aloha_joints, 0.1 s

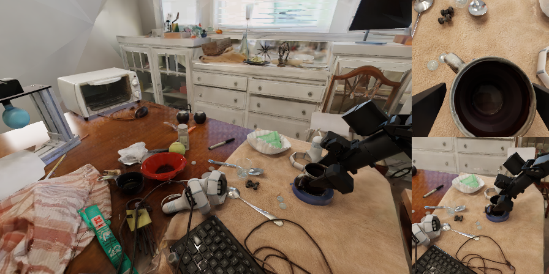R joints -14 90 50 -14 -8 -8, 382 -71 76, 60 -1 -80, -4 -100 -3, 85. Camera 437 444 453, 45 -73 -52, -86 -52 -1
[-0.247, 1.579, 0.876, -0.239, -0.142, -0.147, 0.99]

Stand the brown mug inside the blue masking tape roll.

[-0.251, 1.557, 0.886, -0.270, -0.145, -0.149, 1.00]
